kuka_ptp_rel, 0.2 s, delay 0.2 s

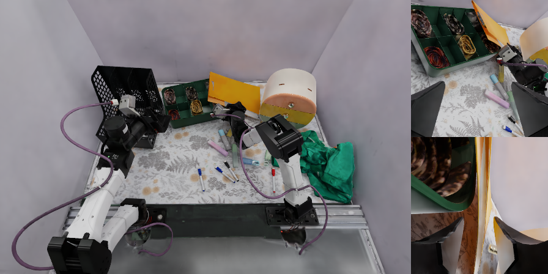R joints 29 130 62 60 22 -61, 529 -120 64, 99 11 -12, 16 -41 90, 40. L joints -4 51 39 2 20 -27, 320 211 254, 90 -40 -16, -28 -82 49, 90. Camera -129 24 849, 52 2 -86, 0 -100 -2

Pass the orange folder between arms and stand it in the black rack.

R: PTP_REL {A1 0.18, A2 -0.19, A3 -0.09, A4 -0.62, A5 0.36, A6 0.51}
R: GRIP(0.0)
L: PTP_REL {A1 -1.64, A2 1.82, A3 4.58, A4 -7.15, A5 -4.39, A6 -2.94}
L: GRIP(59.7)
